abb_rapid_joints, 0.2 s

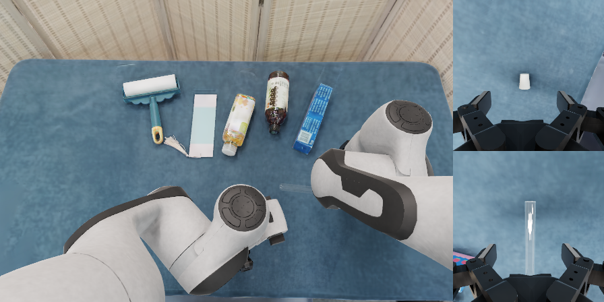R joints -2 9 -1 -142 1 151 45, 475 -277 97, 0 0 -100, -100 7 0, 83. L joints -7 5 -32 -152 7 156 -17, 325 -24 84, 0 0 -100, -95 -30 0, 83. Camera 222 -7 858, 39 2 -92, 4 -100 0
T_ROB_R: MoveAbsJ [-1.6,9.3,-1.4,-142.1,0.7,151.2,45.1], vmax, fine, tool0;
T_ROB_R: g_MoveTo 82.7;
T_ROB_L: MoveAbsJ [-7.0,5.3,-31.6,-151.6,6.6,156.0,-17.4], vmax, fine, tool0;
T_ROB_L: g_MoveTo 83.0;

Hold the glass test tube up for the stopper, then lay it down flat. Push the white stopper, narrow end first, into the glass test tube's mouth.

T_ROB_R: MoveAbsJ [-1.4,13.4,-1.1,-142.6,0.9,155.8,45.5], vmax, fine, tool0;
T_ROB_R: g_MoveTo 46.0;
T_ROB_L: MoveAbsJ [-7.4,8.8,-29.4,-152.5,12.3,159.8,-21.4], vmax, fine, tool0;
T_ROB_L: g_MoveTo 46.0;
